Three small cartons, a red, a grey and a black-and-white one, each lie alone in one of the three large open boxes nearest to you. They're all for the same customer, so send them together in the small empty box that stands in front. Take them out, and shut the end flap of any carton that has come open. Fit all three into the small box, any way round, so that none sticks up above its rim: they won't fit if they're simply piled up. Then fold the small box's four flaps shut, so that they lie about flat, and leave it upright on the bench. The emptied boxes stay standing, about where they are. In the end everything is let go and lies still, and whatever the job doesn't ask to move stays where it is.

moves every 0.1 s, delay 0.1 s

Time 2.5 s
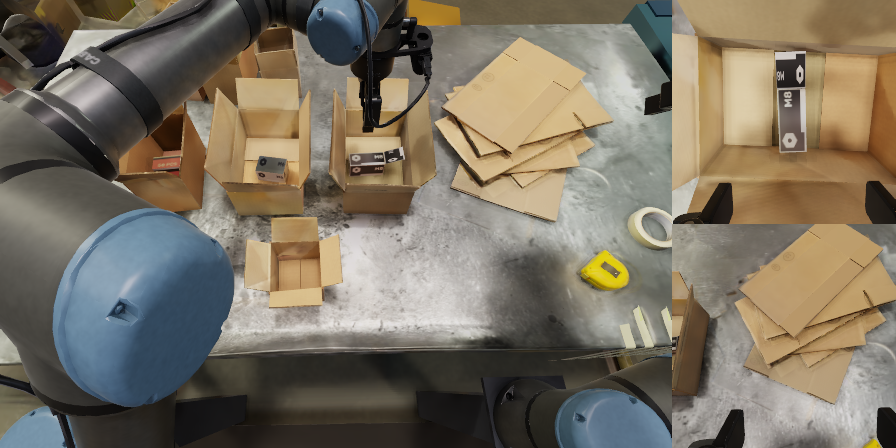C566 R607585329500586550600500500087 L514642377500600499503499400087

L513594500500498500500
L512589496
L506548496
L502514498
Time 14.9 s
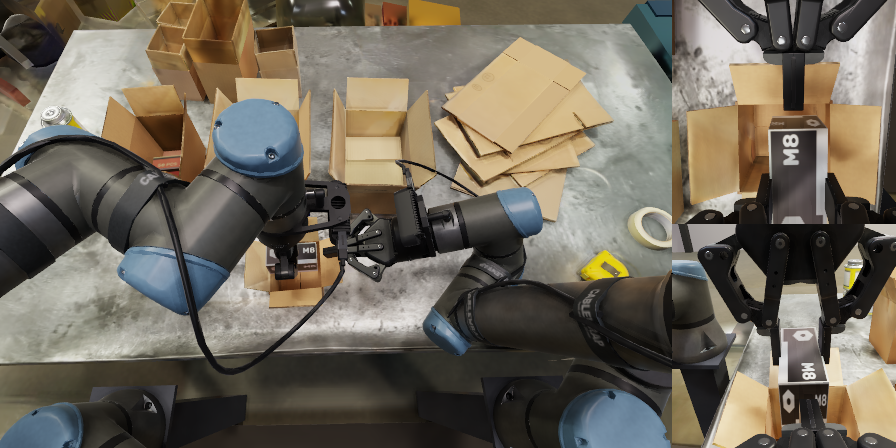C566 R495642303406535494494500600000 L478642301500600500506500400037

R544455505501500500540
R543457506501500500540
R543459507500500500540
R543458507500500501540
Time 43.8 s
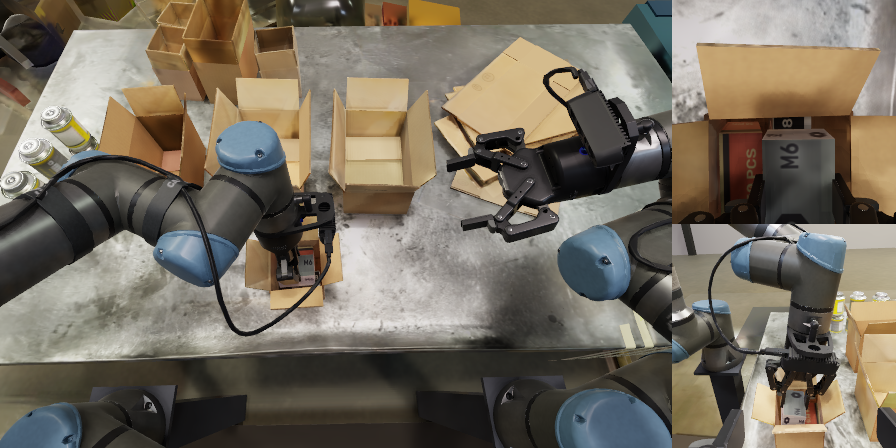C566 R535603308406535494493500600087 L478663302510598483507482402045

L500512500
L500511500
L500508500
L499504500
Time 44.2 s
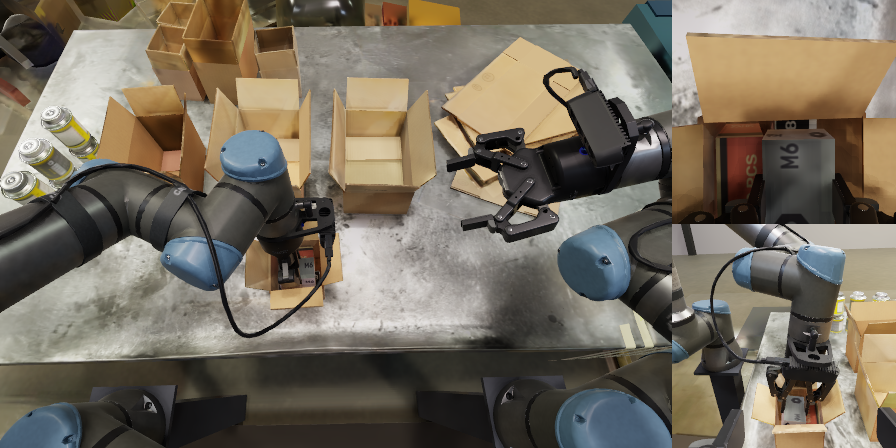C566 R535603308406535494493500600087 L478667302510598483507482402045

L500503500
L500502500500500500514
L500502500500500500507
L500501500500500500507
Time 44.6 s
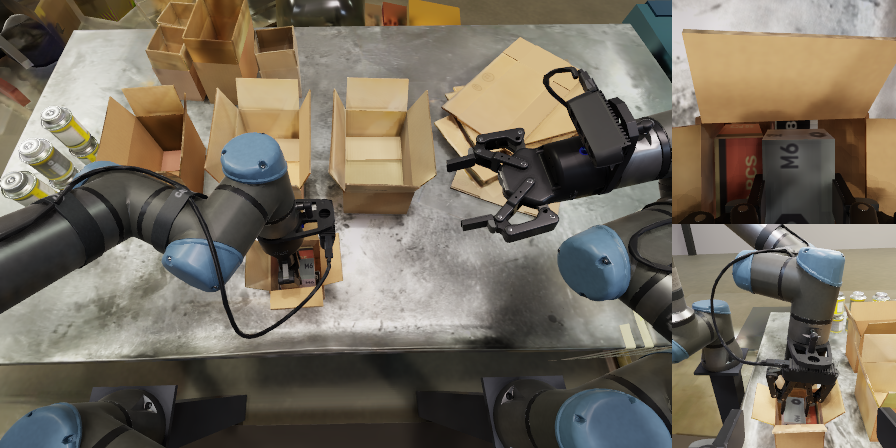C566 R535603308406535494493500600087 L478668302510598483507482402050

hold
hold
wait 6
L500494500
L500488500
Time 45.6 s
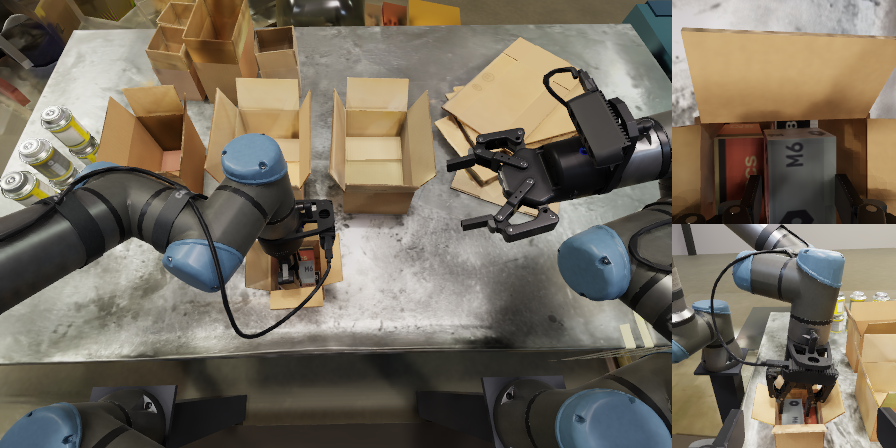C566 R535603308406535494493500600087 L478668302510598483507482402052

L499474502
L499465505
L487458505504500502460
L474458502508500505460
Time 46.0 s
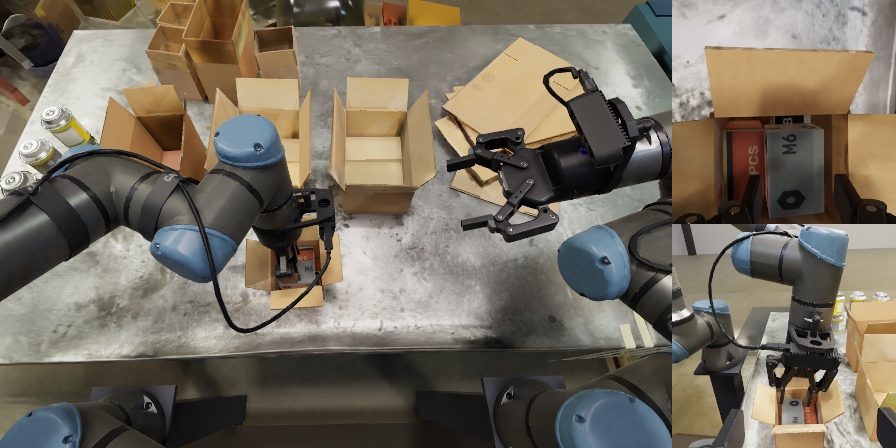C566 R535603308406535494493500600087 L478659303509598483507482402051

L459462500513501508460
L454466499514501509468
L468480499509501506484
L487491499504500502491
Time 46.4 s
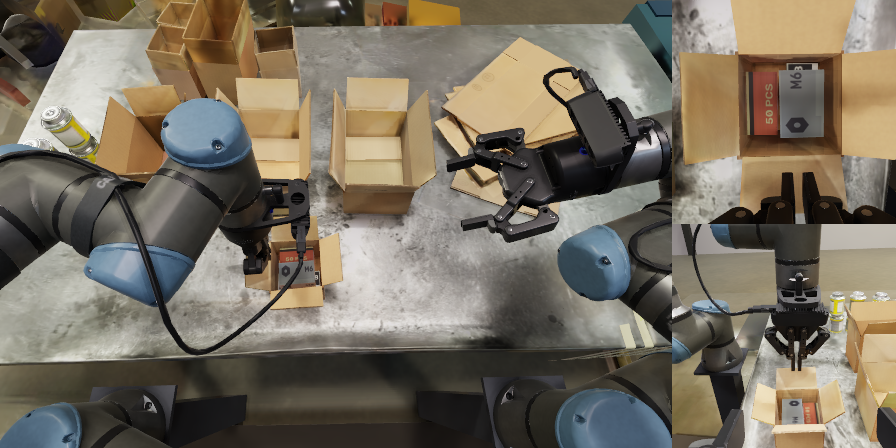C566 R535603308406535494493500600087 L463644303500600500507500400000

hold
hold
hold
hold
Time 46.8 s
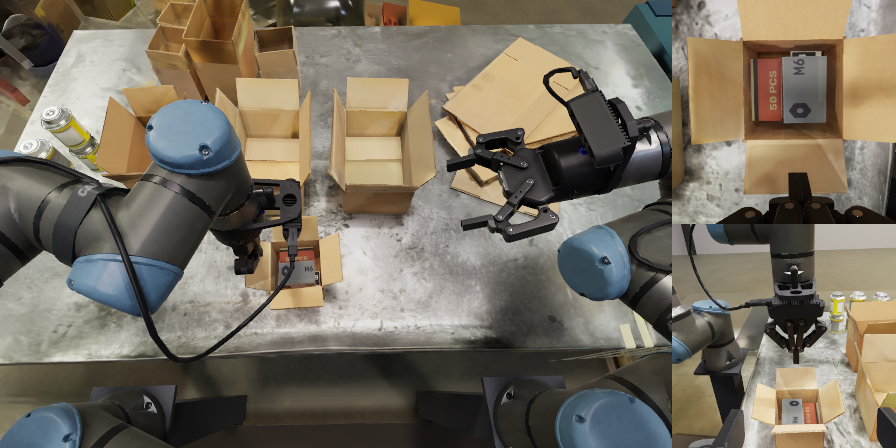C566 R535603308406535494493500600087 L463644303500600500507500400000

L494504499
L490508499
L487510499
L487510499
L487510499
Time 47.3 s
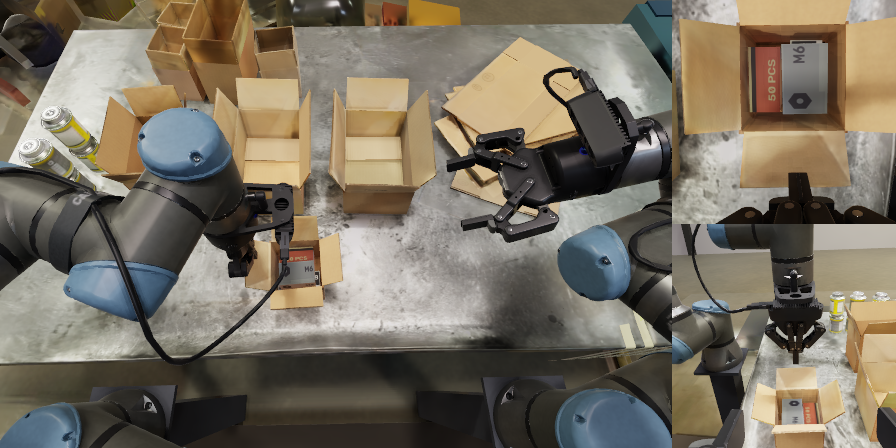C566 R535603308406535494493500600087 L459647303500600500507500400000

L487510499
L487510499
L488509499
L489510499
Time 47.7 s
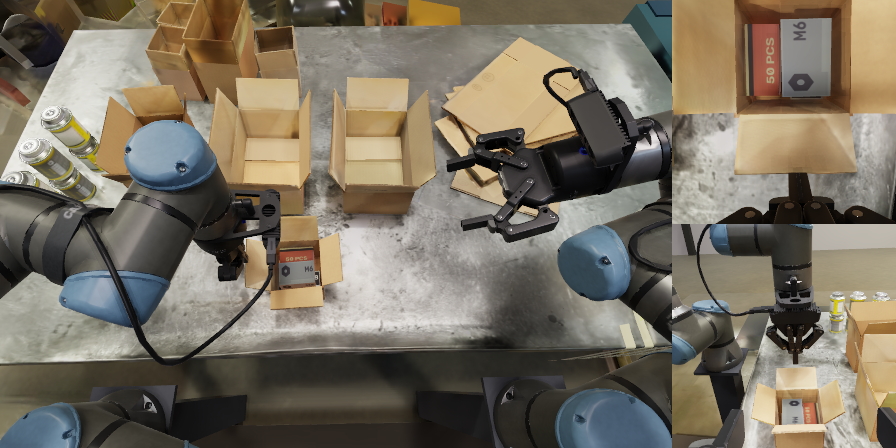C566 R535603308406535494493500600087 L454651302500600500507500400000

L490510500
L490510500
L494512500
L498514500
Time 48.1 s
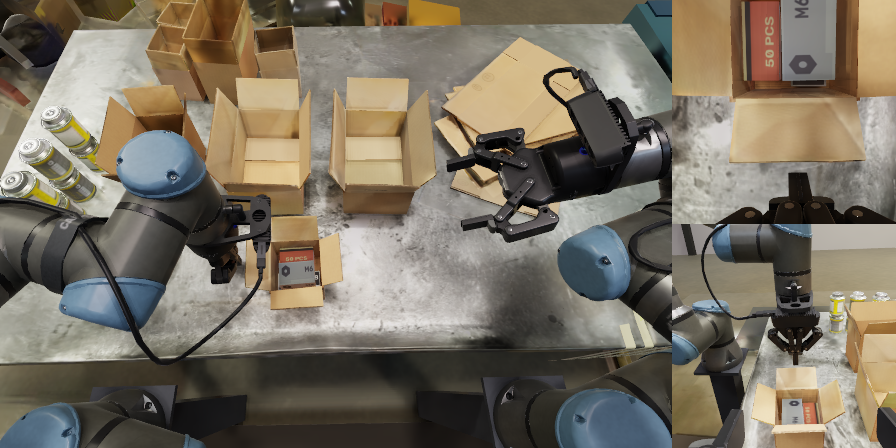C566 R535603308406535494493500600087 L451655302500600500507500400000

L500514500
L504509500
L508505500
L517494501
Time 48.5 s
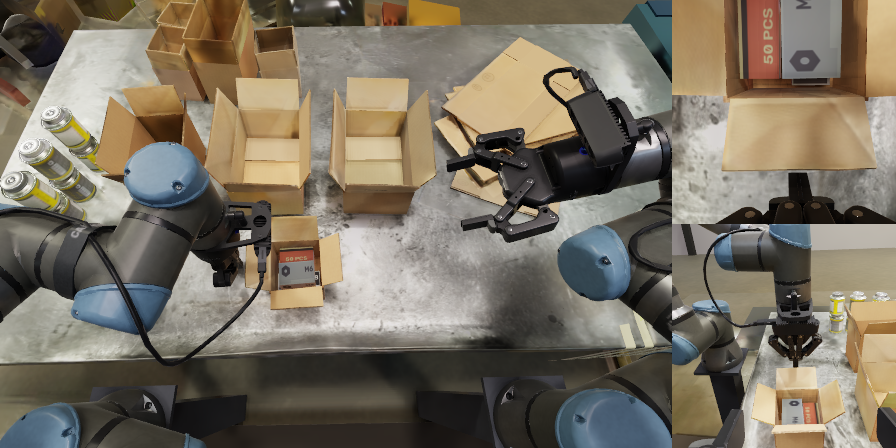C566 R535603308406535494493500600087 L451658302500600500507500400000

L522485503
L522485503
L519493502
L516497501
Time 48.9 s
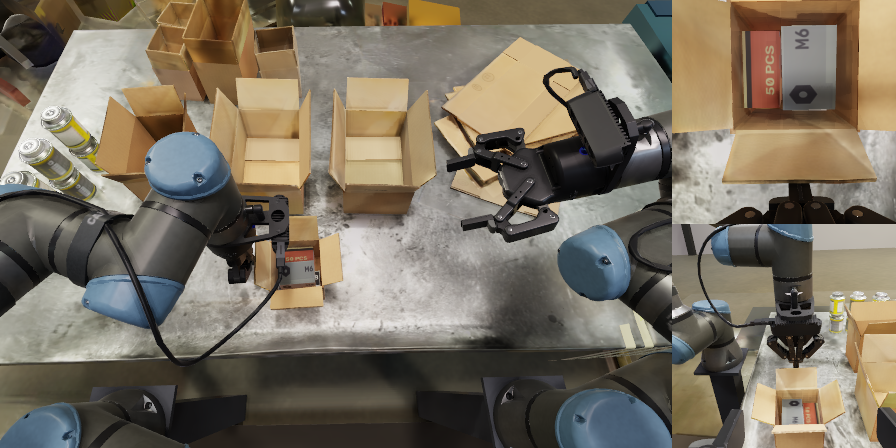C566 R535603308406535494493500600087 L458655303500600500507500400000

L517497502
L511498502
L511502501
L512504501
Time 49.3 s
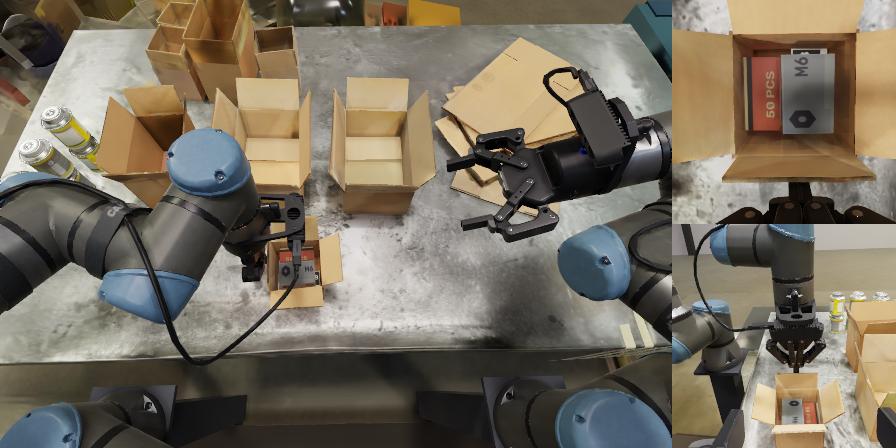C566 R535603308406535494493500600087 L464654303500600500508500400000

L516505502
L512504502
L510506502
L510509502
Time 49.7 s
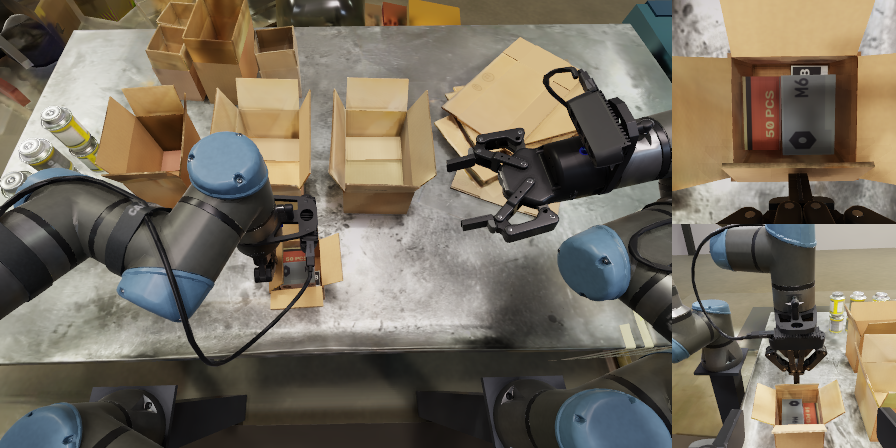C566 R535603308406535494493500600087 L468656303500600500508500400000

L512512502
L509508501
L506510501
L504512500
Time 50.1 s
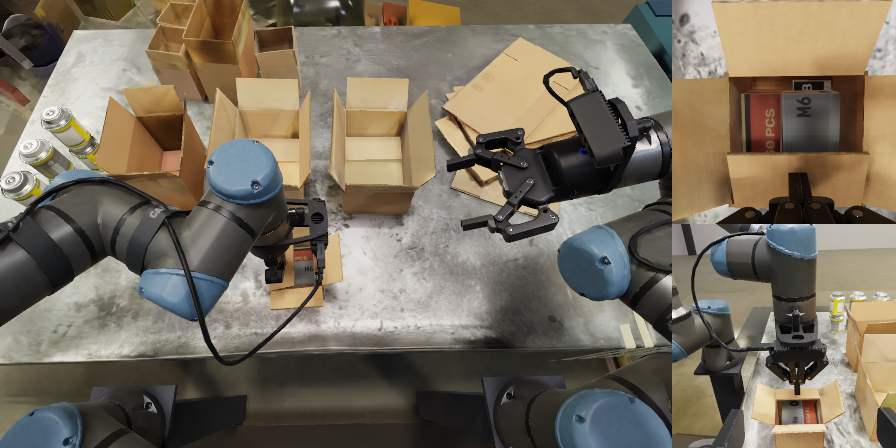C566 R535603308406535494493500600087 L471659304500600500507500400000

L503512500
L502507500
L500504500
L500503500
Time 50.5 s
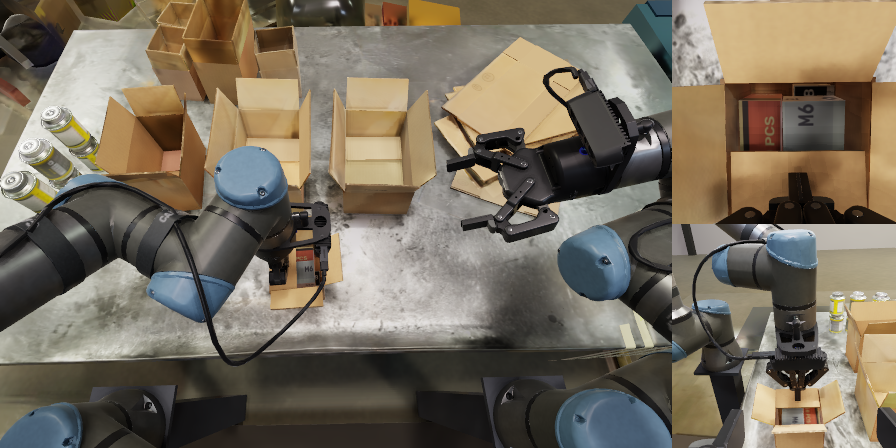C566 R535603308406535494493500600087 L472662304500600500507500400000

L500502499
L516483501499492500500
L533465502499483500500
L550456504500477500500
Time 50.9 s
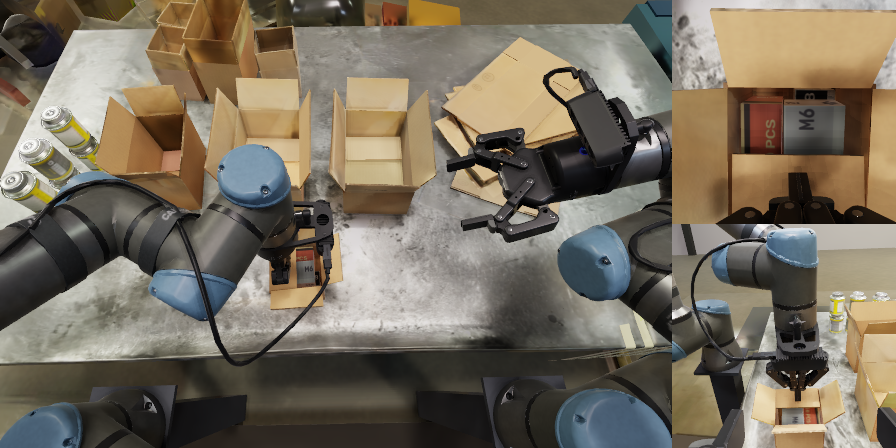C566 R535603308406535494493500600087 L475659304500600500513500401000

L554462505500478501500
L541481504500483501500
L526495503500487500500
L515506501500490500500
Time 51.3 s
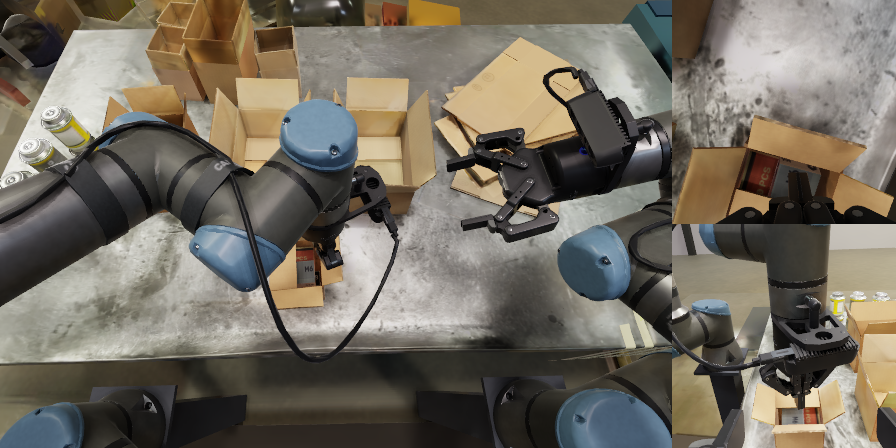C566 R535603308406535494493500600087 L492648305500600499538500407000

L516505502500490500500
L513505501500492500500
L513505501500493500500
L514505502500494500500
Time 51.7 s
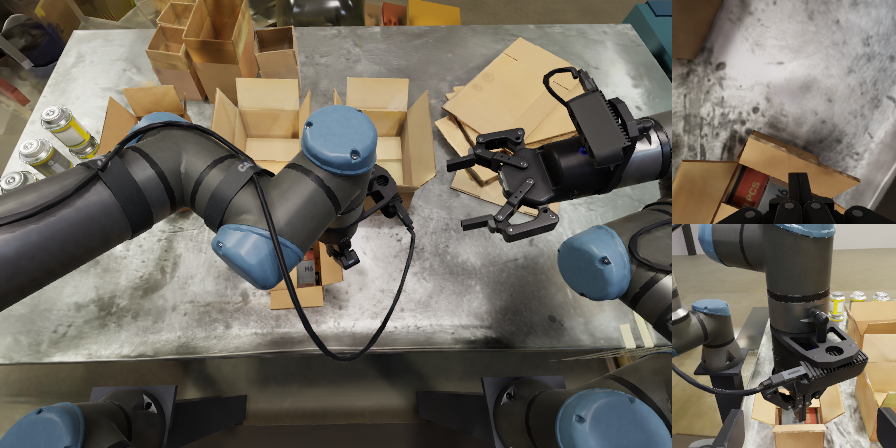C566 R535603308406535494493500600087 L497650306500600499549500413000

L517505502500494500500
L516506502500494500500
L514505501500495500500
L512507501
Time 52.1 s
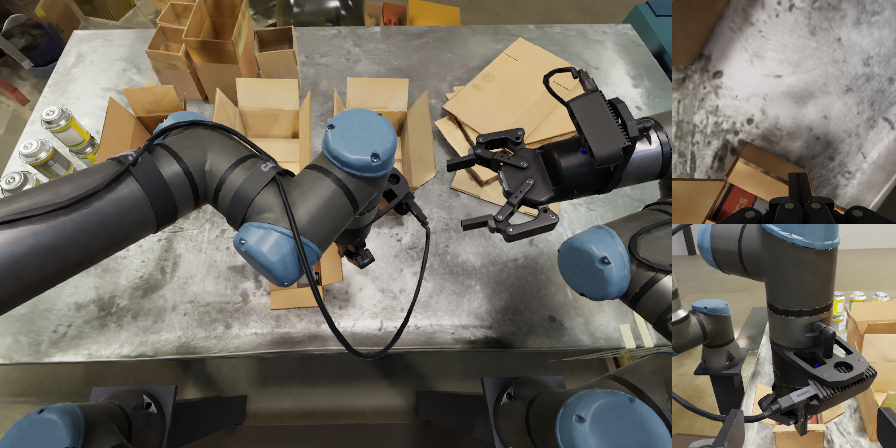C566 R535603308406535494493500600087 L502652306500600499555500417000

L511509501
L511511501
L507513501
L503514500
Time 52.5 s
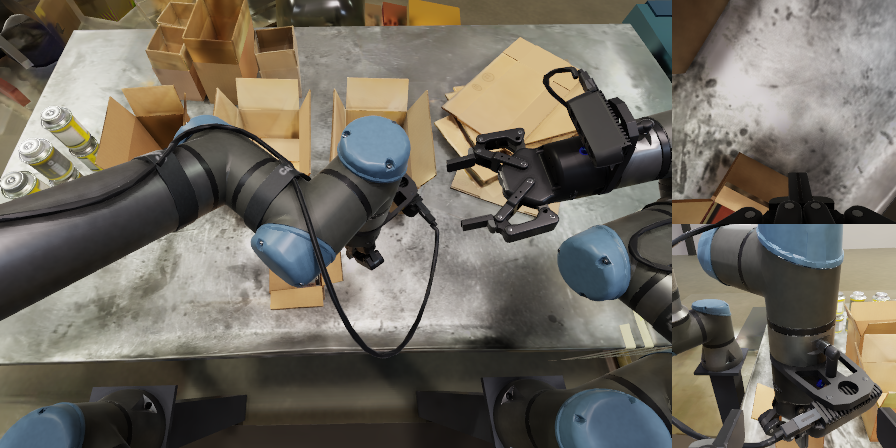C566 R535603308406535494493500600087 L506655306499600499557500418000

L500514500
L496509499
L492505499
L484495499
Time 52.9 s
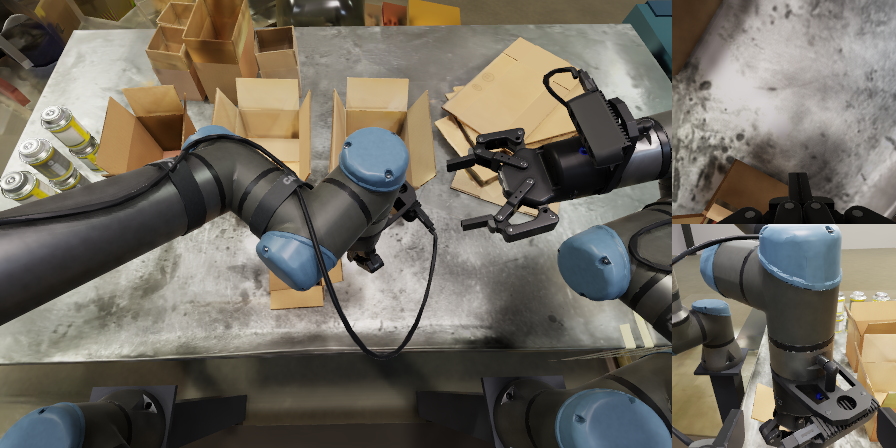C566 R535603308406535494493500600087 L506659306499600499557500417000

L480485499
L480485498
L482491498
L484496498
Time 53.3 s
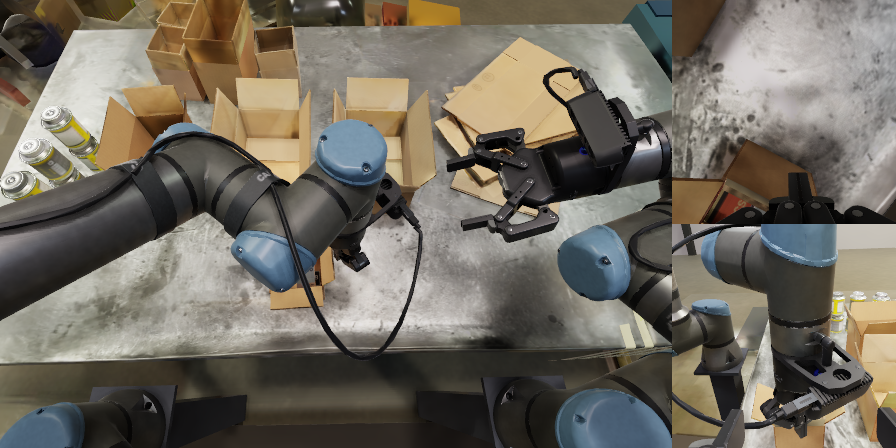C566 R535603308406535494493500600087 L499655306500600499557500417000

L484495499
L490497499
L489500499
L488504499
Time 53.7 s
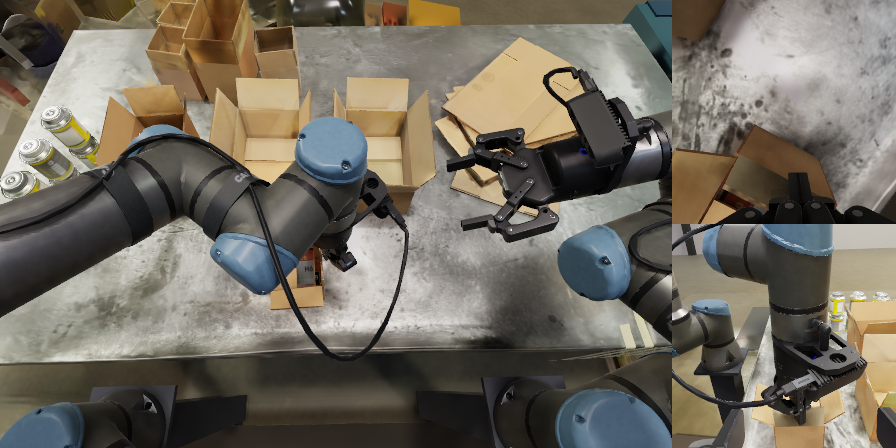C566 R535603308406535494493500600087 L494654305500600499557499417000

L484505499
L488504500
L489506499
L490509500
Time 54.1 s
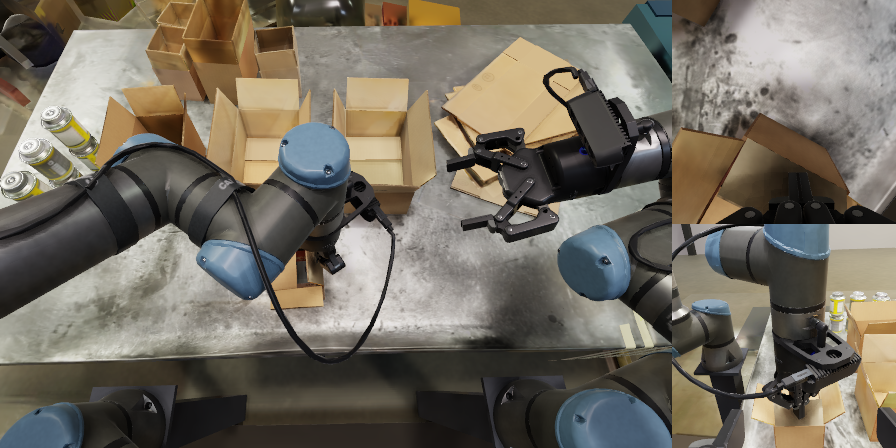C566 R535603308406535494493500600087 L489656305500600499556499417000

L489512499
L492508500
L494509500
L495511500
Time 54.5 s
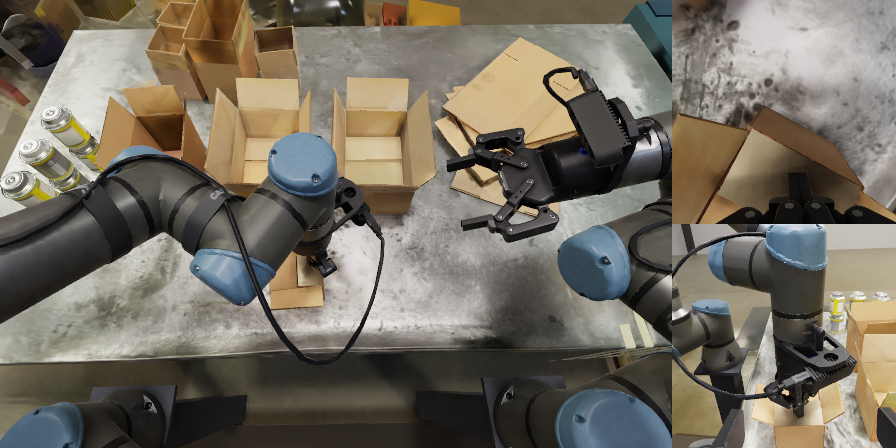C566 R535603308406535494493500600087 L486659305500600499557499417000

L496511500
L498508500
L499503501
L499502500
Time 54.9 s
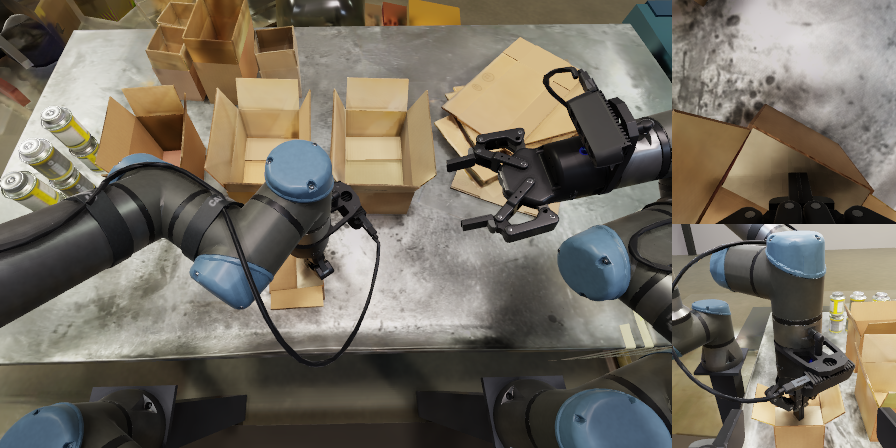C566 R535603308406535494493500600087 L485662305500600499556500417000

L497484484500492500500
L495466468500484500500
L494458453500478500500
L494462451500478500500
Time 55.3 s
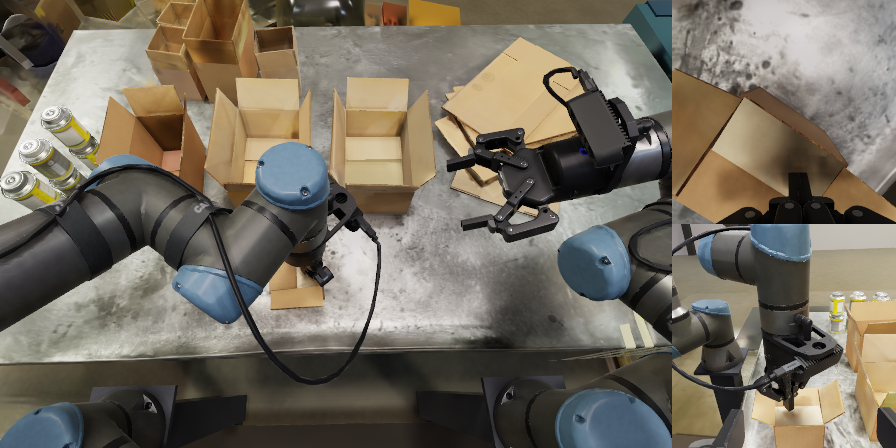C566 R535603308406535494493500600087 L484655298500600499566500425000

L496478468500486500500
L498491486500494500500
hold
hold
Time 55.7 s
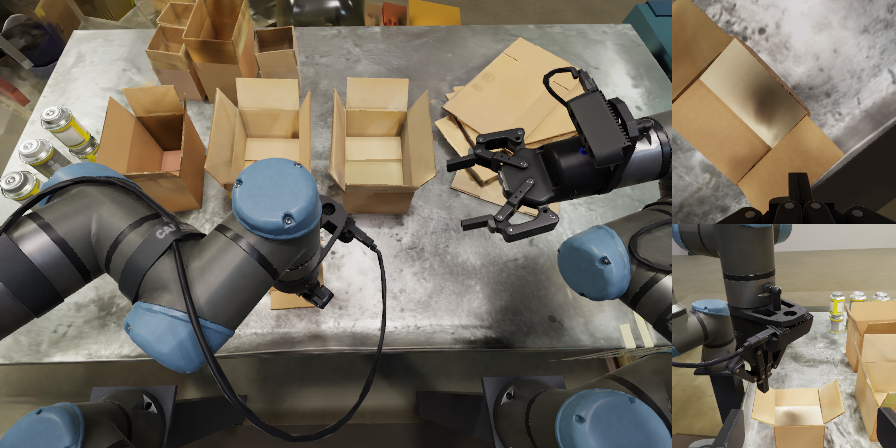C566 R535603308406535494493500600087 L483647287500600499577500437000

L499504495500498500500
L498507490500495500500
L497509486500494500500
L497508486500494500500
L497508486500494500500
